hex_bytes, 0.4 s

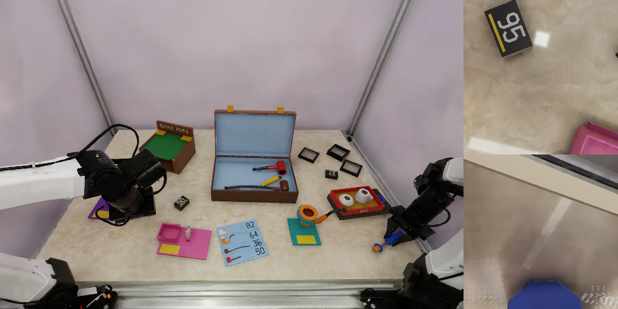R 479 622 349, -29 95 -14, 43 0 -90, 21. L -243 524 374, -9 92 38, 96 -2 27, 44. Camera 638, 1 65 76, 100 -1 0

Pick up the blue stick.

800800800800800800FFF5C890C7D76FF7FCA3BFFF
